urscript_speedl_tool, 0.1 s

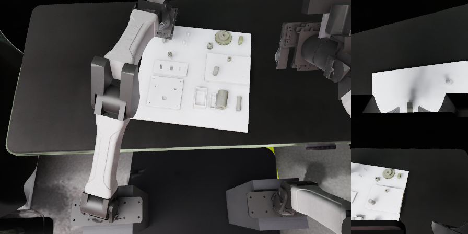R 292 549 361, -3 66 75, 100 -1 5, 74. L -45 748 579, 13 82 56, 97 2 -25, 31. Camera 786, 0 94 35, 100 0 0

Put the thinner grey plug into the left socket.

speedl(in_tool([0.000, 0.000, 0.000, 0.00, 0.00, 0.00]), a=5) # right
rq_move(0) # right
speedl(in_tool([-0.004, 0.000, 0.001, 0.00, 0.00, 0.00]), a=5) # left
rq_move(149) # left
